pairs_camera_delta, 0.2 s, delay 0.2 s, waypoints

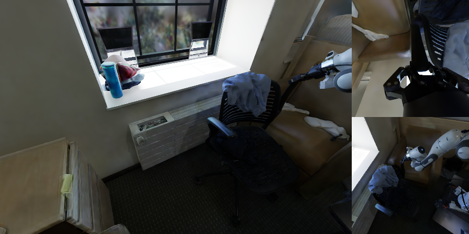R 737 -222 873, -19 16 97, -97 15 -21, 54. Camera 488, 1 -76 -65

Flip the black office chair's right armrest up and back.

position x=-5 y=-18 z=+3 rotation rx=+0.8 ry=-0.1 rz=-0.5 grip=-39
